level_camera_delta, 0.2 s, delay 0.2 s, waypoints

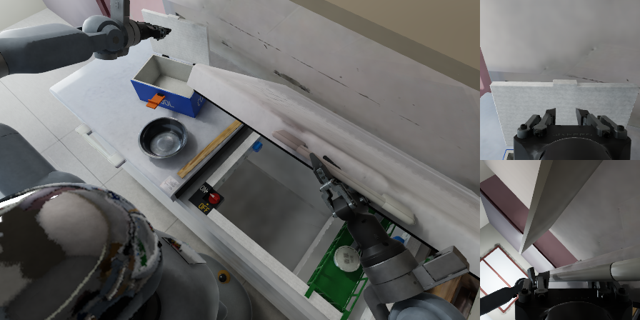R 151 421 230, -39 -1 92, 67 68 29, 54. L -270 588 858, 32 50 80, 93 0 -37, 31. Camera 883, 0 88 48, 100 0 0

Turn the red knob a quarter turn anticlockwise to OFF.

R535449538491500501501 L500500500500500501501
